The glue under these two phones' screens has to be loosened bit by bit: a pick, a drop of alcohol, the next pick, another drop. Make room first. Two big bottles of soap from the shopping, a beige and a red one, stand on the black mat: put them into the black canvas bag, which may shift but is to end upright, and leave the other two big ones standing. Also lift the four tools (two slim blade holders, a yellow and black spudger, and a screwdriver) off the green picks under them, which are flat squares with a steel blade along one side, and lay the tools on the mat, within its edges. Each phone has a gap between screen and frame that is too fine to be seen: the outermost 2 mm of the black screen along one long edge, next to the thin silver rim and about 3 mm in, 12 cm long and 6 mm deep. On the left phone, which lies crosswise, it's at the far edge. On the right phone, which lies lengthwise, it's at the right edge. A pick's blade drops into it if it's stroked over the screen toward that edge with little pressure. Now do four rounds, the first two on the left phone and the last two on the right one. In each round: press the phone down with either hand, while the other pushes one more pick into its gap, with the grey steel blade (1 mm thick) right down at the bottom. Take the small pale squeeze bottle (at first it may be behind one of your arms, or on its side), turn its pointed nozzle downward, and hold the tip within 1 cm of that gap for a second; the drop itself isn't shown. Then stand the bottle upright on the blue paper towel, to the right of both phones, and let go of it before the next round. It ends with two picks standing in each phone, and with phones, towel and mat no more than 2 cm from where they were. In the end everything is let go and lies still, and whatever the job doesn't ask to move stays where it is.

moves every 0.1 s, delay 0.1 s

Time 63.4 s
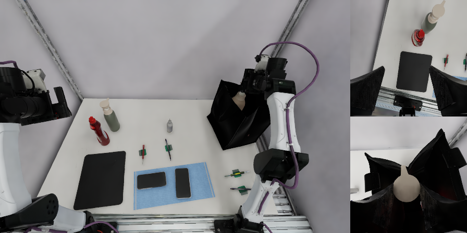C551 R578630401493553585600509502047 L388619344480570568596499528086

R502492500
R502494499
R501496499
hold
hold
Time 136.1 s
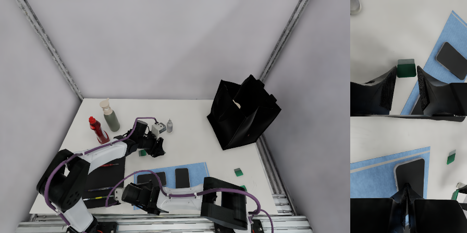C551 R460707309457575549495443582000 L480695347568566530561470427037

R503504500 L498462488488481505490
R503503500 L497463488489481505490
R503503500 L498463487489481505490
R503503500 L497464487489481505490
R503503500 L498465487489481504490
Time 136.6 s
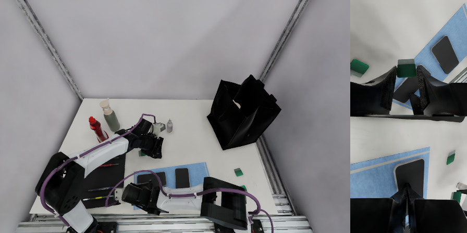C551 R460707309456575549495443582000 L476693340551582524579467448037

R503503500 L498469487489480505490
R503503499 L498473485489480505490
R502503499 L498478485488480506490
R502503499 L498483485487480506490
R503503499 L498488485486480507490
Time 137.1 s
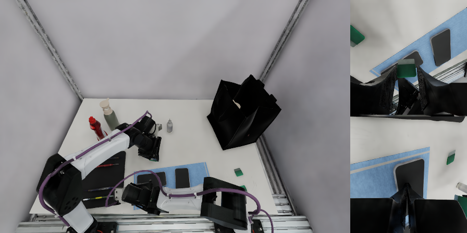C551 R460707309456575549495443582000 L472688333535592516591470472037

R503503499 L498492484486480507490
R503503499 L498497484487481508490
R503503499 L499500485488481508490
R503503499 L501506488490482506490
R503503499 L503509491492484505490
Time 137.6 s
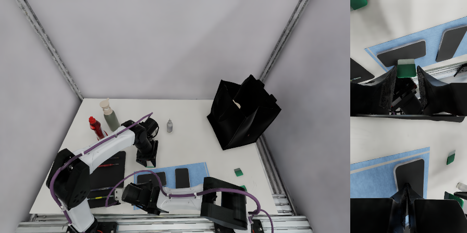C551 R460707309456575549495443582000 L468691325519598499598481497037

R503503499 L505509495495487503490
R503503499 L507504498499490500490
R503503499 L508504500501493499490
R503503499 L508504501503495498490
R503503499 L508507502503496497490
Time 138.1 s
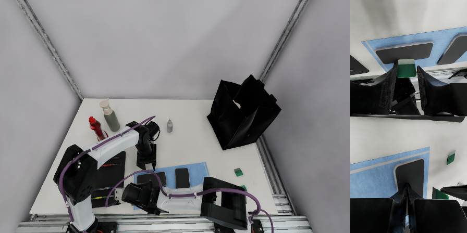C551 R460707309456575549495443582000 L467696323513599491599488509037

R503503500 L508509503504497497490
R503503500 L510508505505497496490
R503503499 L511507506505497496490
R502503499 L511506507505497496490
R502503499 L511505507505497496490
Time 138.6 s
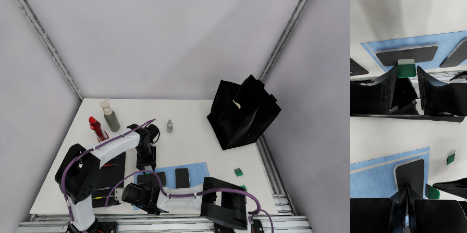C551 R460707309456575549495443582000 L466700321512599489599489510037

R503503499 L511503506505497496490
R503503499 L511500506506497495490
R502503499 L511498506506497495490
R503503499 L511497506506498495490
R503503499 L511495507506498495490
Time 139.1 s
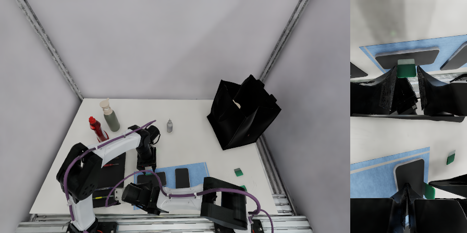C551 R460707309456575549495443582000 L466702321512599489599490511037

R503503499 L511495507506498495490
R503503499 L510495506505498496490
R503503499 L508494504504498496490
R503503499 L505493504503499497490
R503503499 L503493502503499498490
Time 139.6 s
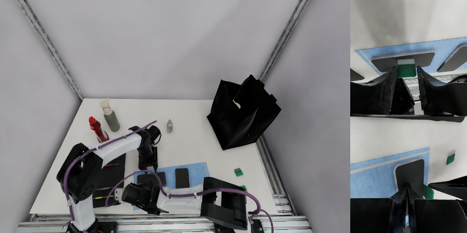C551 R460707309456575549495443582000 L468702323514599492598487512037

R503503499 L501494501
R503503499 L500497500
R503503499
R503503499 L499502499
R503503499 L499502499
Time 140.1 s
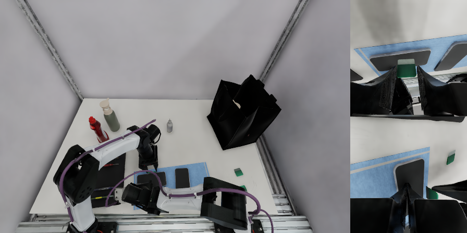C551 R460707309456575549495443582000 L469700323516599495598485513037

R503503499 L499502499
R503503500 L499502499
R503503500 L499502499
R503503499 L499502499
R502503499 L499502499
R502503499 L499502499
R503503499 L499502499
R503503499 L499501499
R503503499 L499501499
R503503499 L499501499
R507510496498500496500 L499506499
R512517494496499494500 L499510499499499500490
R512517494496499494500 L498512499499499501490
R512516494496500494500 L499513501
R511516493496499494500 L501511504
R511516493496499494500 L501510504500499501490
R512516494496499494500 L499507505
